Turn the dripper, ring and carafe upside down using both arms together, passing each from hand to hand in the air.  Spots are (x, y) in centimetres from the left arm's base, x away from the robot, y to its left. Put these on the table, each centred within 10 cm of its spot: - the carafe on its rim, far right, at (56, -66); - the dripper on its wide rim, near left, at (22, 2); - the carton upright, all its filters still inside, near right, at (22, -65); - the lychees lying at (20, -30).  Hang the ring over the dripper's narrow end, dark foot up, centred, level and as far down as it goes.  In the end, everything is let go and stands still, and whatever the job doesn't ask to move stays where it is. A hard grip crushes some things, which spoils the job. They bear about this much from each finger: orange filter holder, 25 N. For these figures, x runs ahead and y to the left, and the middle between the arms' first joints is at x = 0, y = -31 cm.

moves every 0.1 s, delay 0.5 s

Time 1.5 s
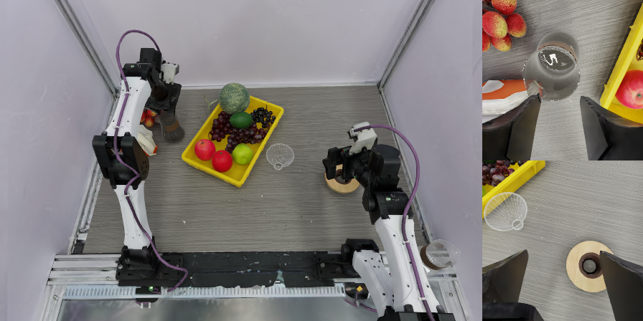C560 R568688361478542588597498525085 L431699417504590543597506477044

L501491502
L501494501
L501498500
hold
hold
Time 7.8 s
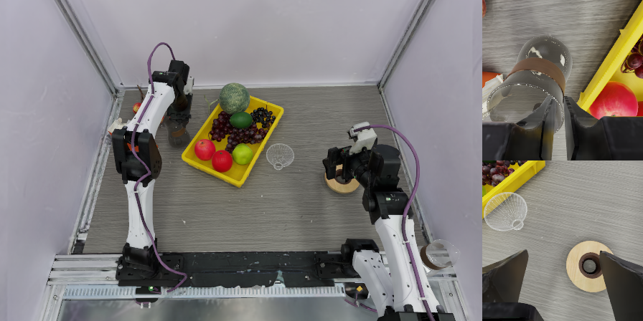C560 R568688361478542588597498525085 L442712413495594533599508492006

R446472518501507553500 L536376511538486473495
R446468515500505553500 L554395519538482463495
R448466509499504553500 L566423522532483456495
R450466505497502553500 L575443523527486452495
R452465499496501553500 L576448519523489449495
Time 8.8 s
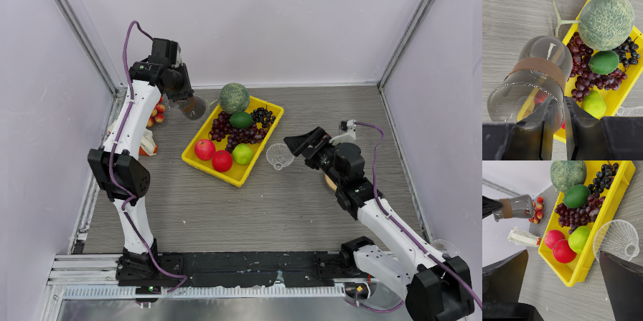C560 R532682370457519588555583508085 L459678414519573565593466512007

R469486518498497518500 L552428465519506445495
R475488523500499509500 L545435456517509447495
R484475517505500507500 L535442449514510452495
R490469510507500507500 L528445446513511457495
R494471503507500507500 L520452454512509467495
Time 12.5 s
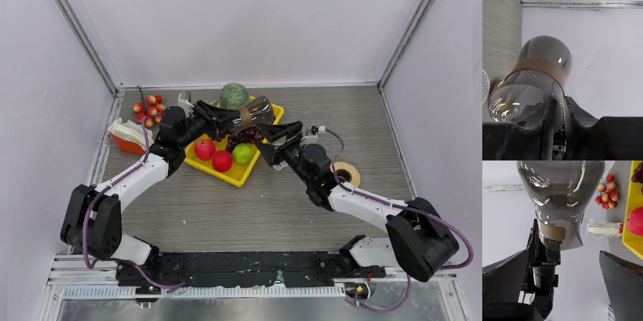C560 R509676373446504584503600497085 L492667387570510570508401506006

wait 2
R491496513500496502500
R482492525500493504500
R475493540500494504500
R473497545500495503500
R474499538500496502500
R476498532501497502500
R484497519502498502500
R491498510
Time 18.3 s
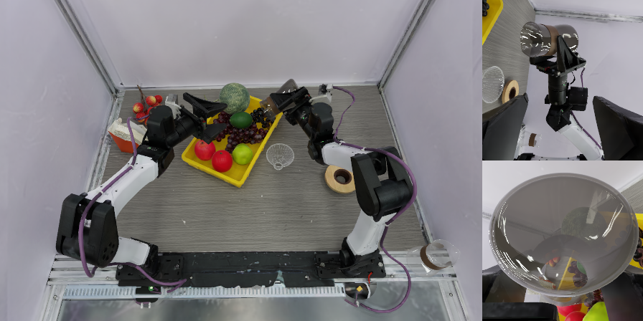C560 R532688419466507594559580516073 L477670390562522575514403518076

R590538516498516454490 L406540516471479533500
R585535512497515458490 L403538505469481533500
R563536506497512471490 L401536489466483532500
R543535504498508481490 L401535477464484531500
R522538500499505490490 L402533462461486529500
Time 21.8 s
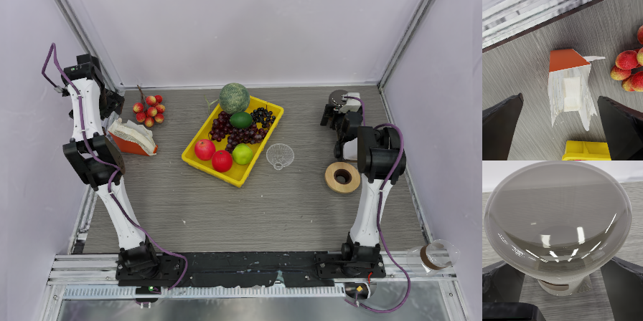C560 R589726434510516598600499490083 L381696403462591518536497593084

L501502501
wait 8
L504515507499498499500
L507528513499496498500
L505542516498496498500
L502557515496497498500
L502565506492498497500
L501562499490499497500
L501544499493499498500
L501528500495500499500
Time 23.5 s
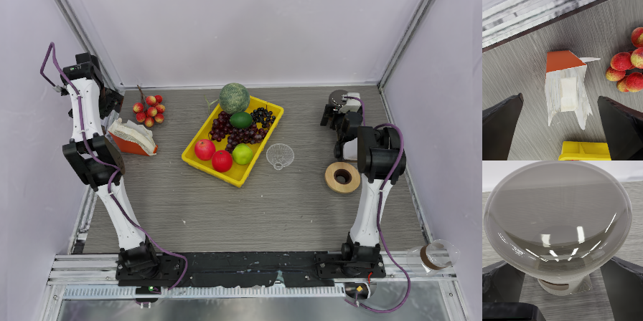C560 R589726434510516598600499490083 L381697405461590520534494594084

L501520499496500499500
L501518498496500499500
L502518497495500499494
L503518496495500499494
L502518496495500499487
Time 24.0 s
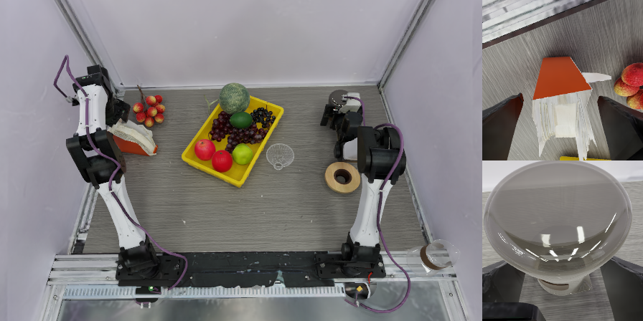C560 R589726434510516598600499490083 L381711406463592514533499594084

L501514496496500499487
L501507498498500500487
L501501499500500500487
L500498500500500500487
L500497499500500500487
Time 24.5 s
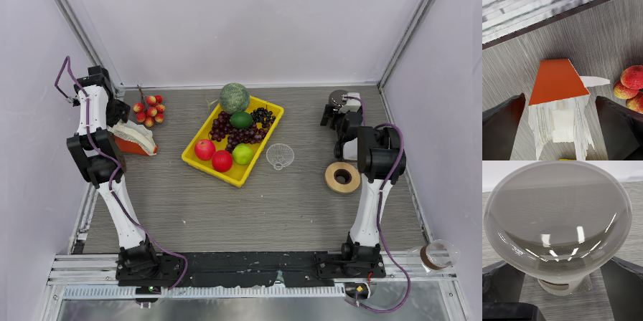C560 R589726434510516598600499490083 L381714406464592513533500594077

L500497499500500500487
L500497499500500500494
L500497499500500500494
L500497499500500500494
L500497499500500500504
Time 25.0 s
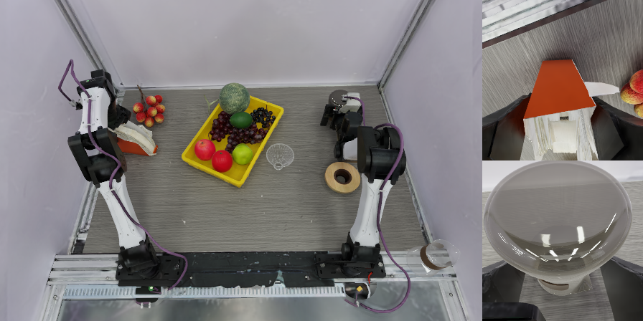C560 R589726434510516598600499490083 L381716406464593511533502594061

L501497499
L500497499
L500497499
L500497499
L500497499
L500497499
L500497500
L500497500
L500497500
L499497503
L499497503
L499497504
L499498503
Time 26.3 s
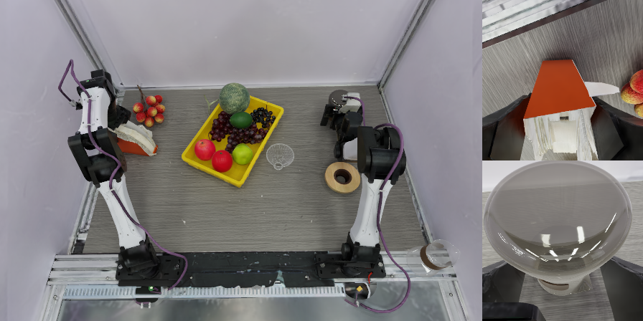C560 R589726434510516598600499490083 L382717405465593510533503594061

L499498503
L499499503
L499499503
L499499503
L499499503
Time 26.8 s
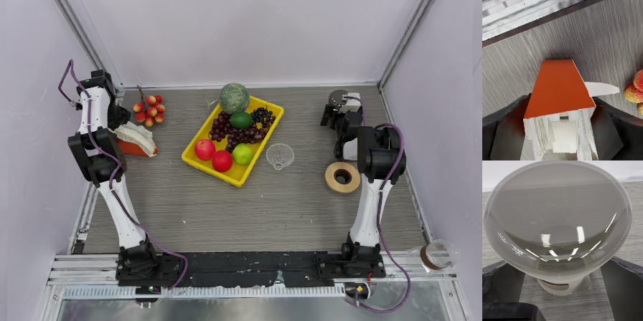C560 R589726434510516598600499490083 L382716405464593510533503594061

L500499502
L500499502
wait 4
R499495487 L503487491498500500500
R498490474501500500500 L505473483496500500500
R498493448496501500500 L508449475498500500500
R499491434492501501500 L510428470500500501500
R507489439485503501500 L517413469504503502500
R515489451478504502500 L524406470508506503500
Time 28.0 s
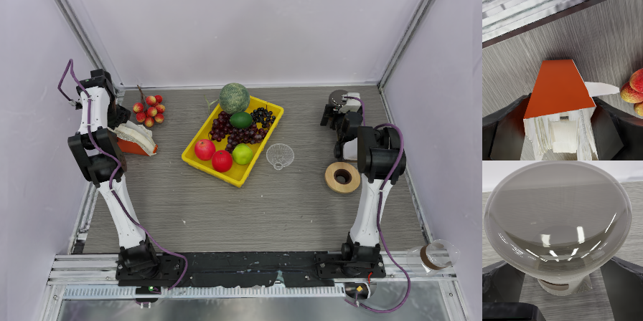C560 R589726434510517598600499490083 L381716406464593511533502594061

R522488460475506503500 L548429483506516502500
R523496455471507504500 L569455496503526501500
R520498451470507504500 L586484507498533501500
R517494449471506505500 L593502512494537500500
R515489446472506505500 L591507507494537500500
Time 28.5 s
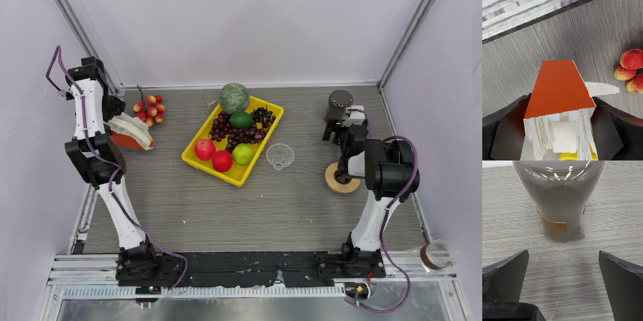C560 R588719413511524596599499489083 L385692402463591518534496594061

R514486443472507505500 L587507503494536501500
R511484440472507506500 L586512497494535501500
R509483437471507507500 L587512495495535502500
R507480433472507507500 L588512489495536502500
R504477429473507508500 L588512486496536502500
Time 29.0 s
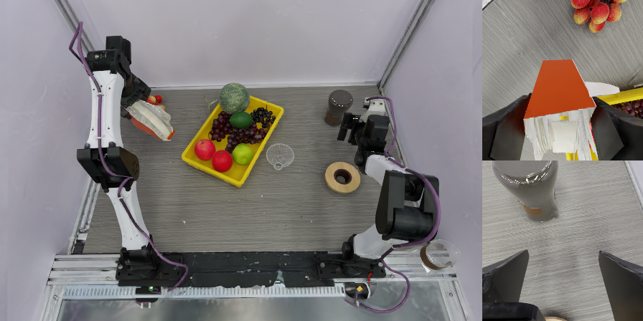C560 R597707397518544588598498480083 L417678404471588537567490574061

R501476431476507507500 L586512482496536502500
R498475435479506507500 L586511479497536502500
R498479451485505505500 L584511474498536502500
R499482465490504504500 L582513467497536502500
R499493478492502503500 L579513460497536502500
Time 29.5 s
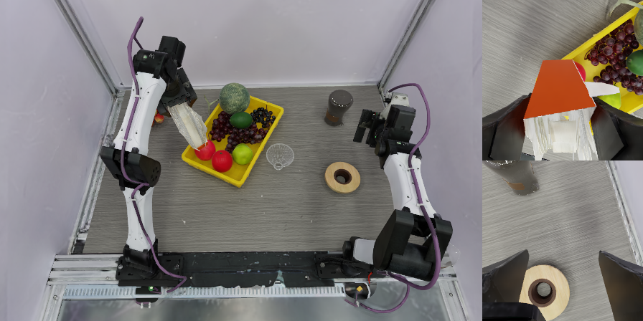C560 R602691379523561575596498472083 L453678400488589544592494538061

R500500487493502503500 L577513457498536502500
R499504492494501503500 L575512453499536502500
R499504494495501503500 L573513449499536502500
R500503496495501502500 L569513444499535503500
R500503496496501502500 L566513440499535503500
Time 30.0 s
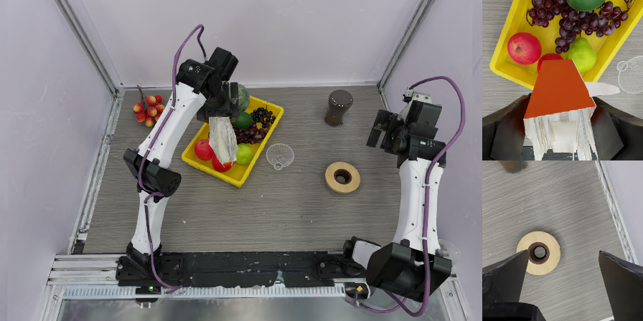C560 R603678365526568569594498466083 L486677387507589545600495493061

R500502497496500502500 L563512437500535502500
R500503499497500502500 L558512433500536502500
R500503500 L557514431501535501500
R499503500 L559516432502534499500
L560539451501526500500
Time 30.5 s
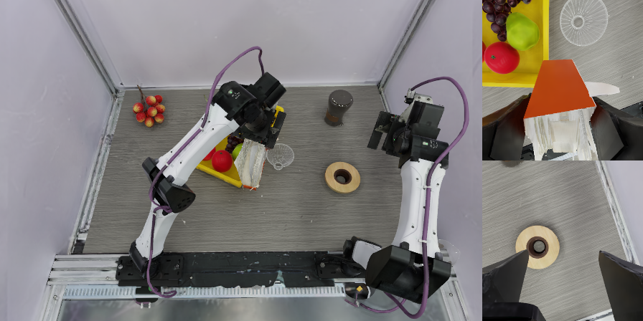C560 R602678363526570567594498466083 L514677364525588539587497451061

L560562471499519502500
L550582494497510506500
L539591509497504508500
L526582511497502508500
L518567509498502506500
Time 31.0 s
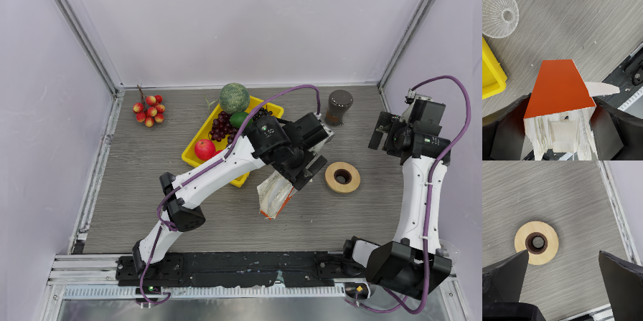C560 R603679362525572564594498465083 L536677335541587528559498419061

L513548507499502503500
L508541506499502503500
L503535504498502504500
L501532504498501504500
L499529503498501504500
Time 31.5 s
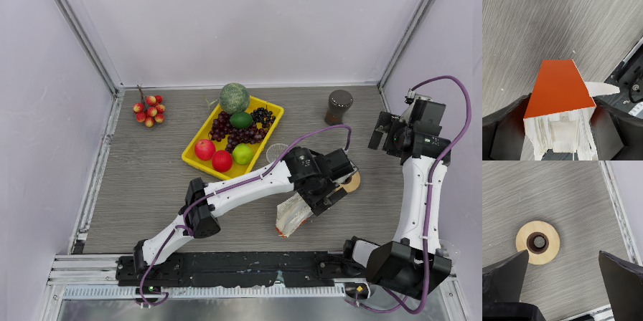C560 R602679362524572565594499466083 L548704332535591522553500415061

L498528503498501505500
L497524503498501504524
L498521503498501504524
L498520503498501504519
L497520503498501504500
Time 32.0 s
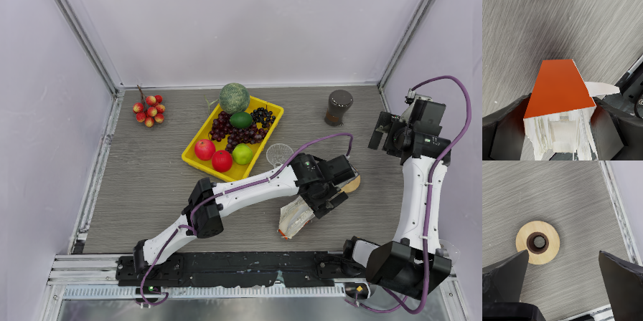C560 R602679362524572565594499466083 L550710332535591522552500415061

L497520503498501504500
L497519502498501504500
L497517501499501504500
L497512500499501503500
L499505498
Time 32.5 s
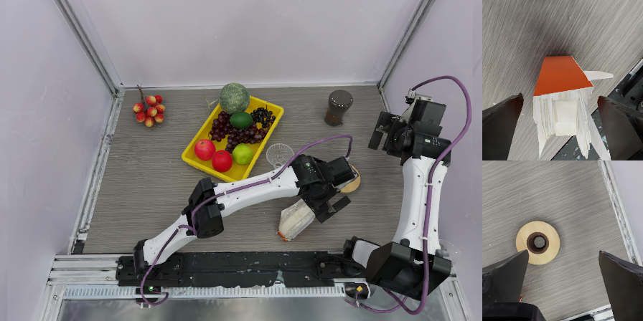C560 R602679362524572565594499466083 L550711332535591522552500415084

hold
L501497499
L501497499
L501497499
L500497499
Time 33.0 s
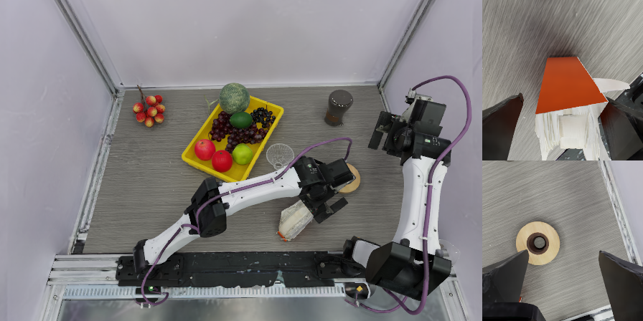C560 R602679362525572565594499466083 L549716333531593520552502415084

L500497499
L500497500
L500497500
L500497499
L500497500
L500497500
L500497500
L500498500
L500497500
L500498500
L500498500
L500498500
L500498500
L500498500
L500498500
L500498500
L500498500
L500498500
L492485496
L485472493499500501500
L479446490500501498500
L476423489501501495500
R500500500 L478422513503498490494
R501499501500500499500 L480430539504496487494
R492504508498495496460 L474461566503492491487
R483508515495489493460 L470487587502489495487
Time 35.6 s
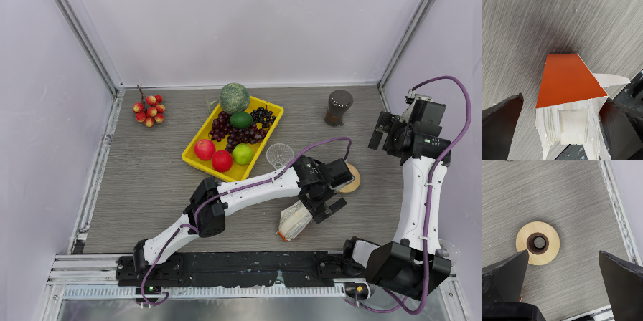C560 R602679362525572565594499466083 L547713332530593520552501414084

R464516526492479490469 L464505591501488498487
R448524534489471488500 L463511585501489498487
R435528534489467486500 L463514579501491498487
R429528532490465485500 L461516577502491497487
R425526524492465484500 L456517575502491498492
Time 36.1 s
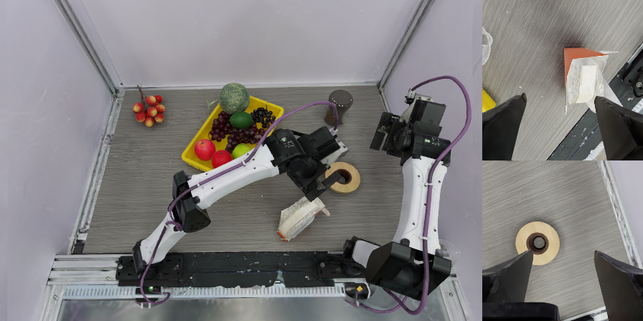C560 R602679363525572565595496468045 L539689348541587526558497419070

R423526518493465483500 L451519575502491498500
R422525510495466483500 L446515572502491497500
R421524505496466483500 L444516570503491497500
R421523497497466483500 L439519565502491498500
R421523491498467483500 L436520561502492499500
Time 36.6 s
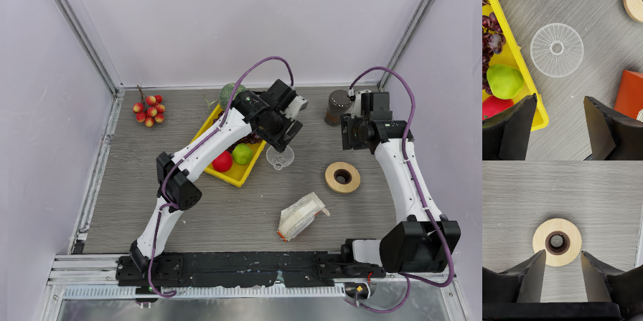C560 R575691374507580560597482514043 L519690380538586535572496431049

R427519486500469485500 L433521557502492499500
R433516484501472487500 L430523554502492499500
R448509487502479491500 L427525550502492499500
R459505489502484493500 L425526546502492499500
R475499496503491496500 L422525542502492499500
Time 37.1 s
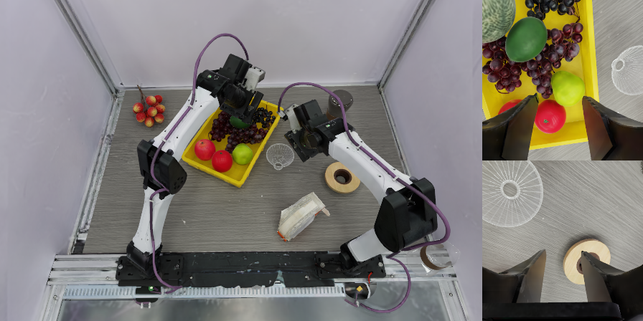C560 R543705373496586551574468559043 L493690407534582546583496445049

R486494501503496498500 L420524538503492499500
R492492504503499500500 L418524533503492500500
R494492505 L417524529503492500500
R494492504 L416522524503492500500
R494492504 L414522520503492500500
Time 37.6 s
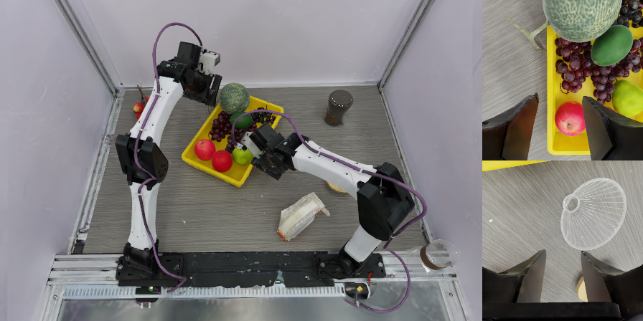C560 R524713365493588547549463579043 L461691424527579555591497459049

R495493503 L412523515504492500500
R496497501 L411523512504492501500
R498500498 L420531510504492501500
R500502497 L429536510504493501500
R502502498 L458549506500496499500
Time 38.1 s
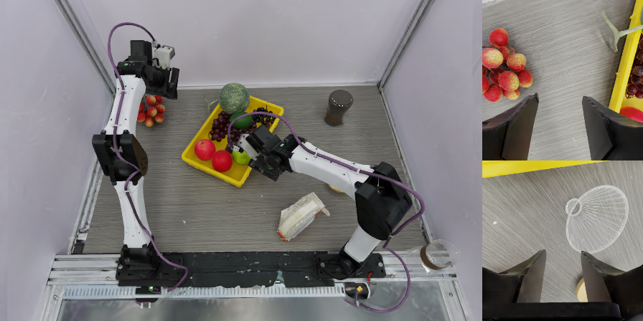C560 R523712366492587548549461578043 L425693433517576563597499474049

R502500498 L481555503496499498500
R502500498 L497544505497502498500
R502500499 L503532507498503498500
R502500499 L504521508
L503517508
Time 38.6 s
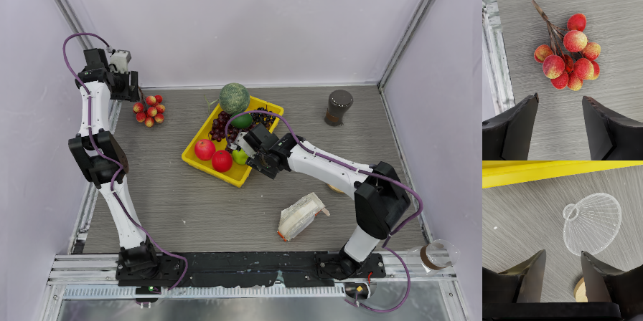C560 R521711367492586550548460578043 L392699433506574567599502489049

L503517507
L503518506
L503517505
L503513503
L503505501
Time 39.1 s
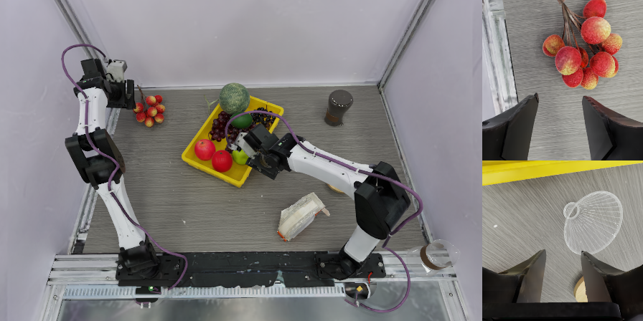C560 R522711366492587549548460578043 L390706433506575566599501490049

L502499501
L501497500
L500498499
L500498499
L500498499
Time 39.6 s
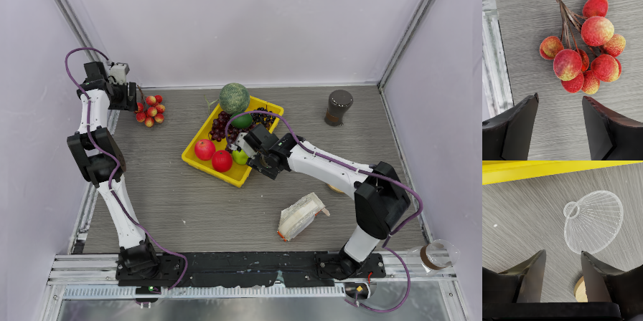C560 R522711366492587549548460578043 L390711434508576565599499488049

L500497499
L500497499
L500497499
L500497499
L500498499
L500498499
L500497499
L499496500
L499496500
L499496500
L499496500
R497508509502499501500 L502505509502499501500
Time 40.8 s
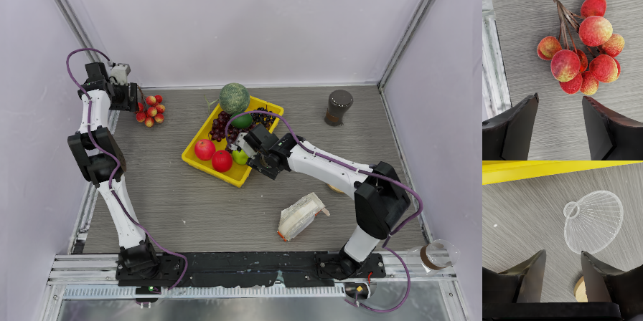C560 R522711366492587549548460578043 L391711434509576564599499488049

R495516518503499503500 L505513518
R496526521503499503500 L506524524
R500538521 L505536527
R506546512498500498500 L501545523499498500500
R508545506496500497500 L498546518498498500500
R505532502497500498500 L495531513499497500500
R503521501 L495516511
R501515500 L495506510501497501500
R502514499 L495504509502497501500
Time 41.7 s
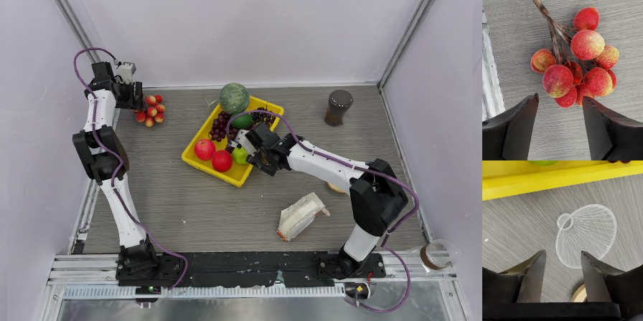C560 R522717372491585551549459577043 L394717439510575566599500485049

R502514498 L495505508501497501500
R503514498 L496509506
R503513498 L497509505
R502509499 L498508503
R501505499499500500460 L499505501499499500494
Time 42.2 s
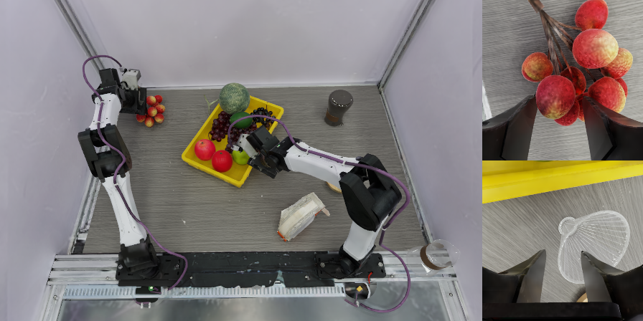C560 R522721373492586551548459577043 L394722441510576565599500485049

R500500500500500500460 L500500501500500500494
R500499500500500500471 L500497501501500500487
R499500498 L500498500501500500487
R500500498 L500499499500500500487
L500499499500501500487
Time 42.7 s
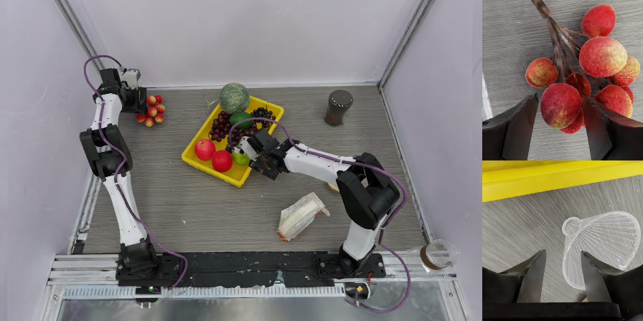C560 R523725373493587549548460578029 L393725442508576564599500488047

L500499499500501500487
L501499499500501500487
L500499499500501500494
L500499499500501500494
L501499499500501500494
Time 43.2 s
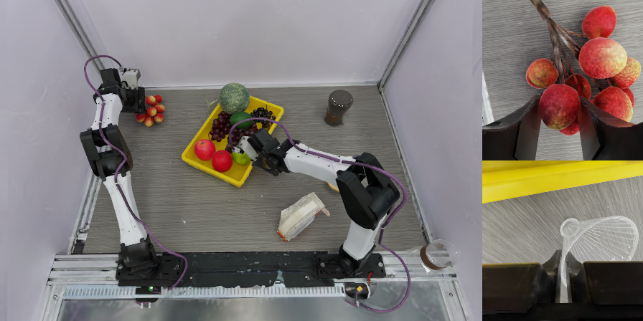C560 R523725373492586550548459578005 L393725443508576565599500488034

L501499499500500500504
hold
hold
R502488493496501500496 L502488492497500499500
R504477488493502500496 L504477485495500498500
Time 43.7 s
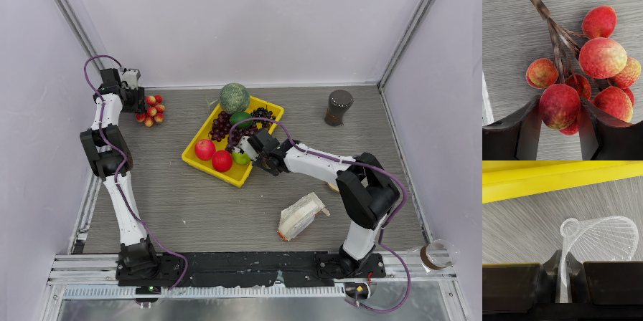C560 R523725373492586550548459578005 L393725443508576565599500488033

R497461489491508511496 L505449483497500499500
R487446496492514524496 L504422483501500499500
R482444504494521535495 L524406484506503501500
R480447509494525541496 L545400483510506502500
R481453508492525542496 L568414472509509501500
R480457506490524542496 L583434464506511500500
R479453506490523543496 L583458454502511499500
R479445507490522544496 L574470452501510499500
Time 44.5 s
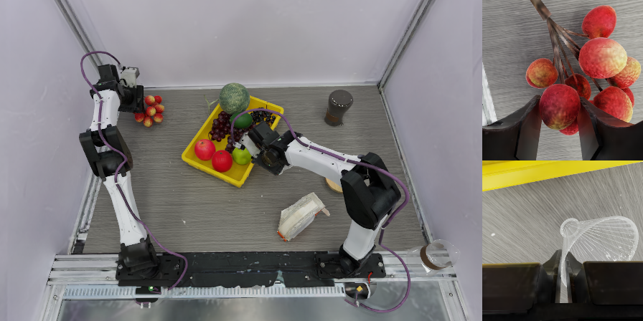C560 R522717369486591538560477577005 L394716439509578562599499488033

R480437508491521545496 L565478446501509500500
R481434507490519545496 L561477442502508500500
R484430505489517546495 L555478437503508500500
R487427503488515546496 L552480434504509500500
R492422500487513546496 L550488432504510499500
